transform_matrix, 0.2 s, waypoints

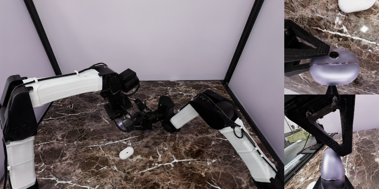R 275 75 96, -42 91 4, 86 41 -30, 27. L 287 106 135, 20 -5 -98, -48 87 -15, 0. Camera -179 13 651, 77 0 -64, 0 -100 -1
right matrix: 0.288 0.863 -0.415 0.275 0.087 0.408 0.909 0.075 0.954 -0.298 0.043 0.096; gripper: 0.027
left matrix: -0.855 -0.476 0.204 0.287 -0.495 0.867 -0.051 0.106 -0.153 -0.145 -0.978 0.135; gripper: 0.000

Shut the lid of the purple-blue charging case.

right matrix: 0.288 0.863 -0.416 0.275 0.087 0.409 0.909 0.075 0.954 -0.298 0.043 0.096; gripper: 0.000
left matrix: -0.849 -0.496 0.181 0.279 -0.515 0.854 -0.074 0.106 -0.118 -0.156 -0.981 0.146
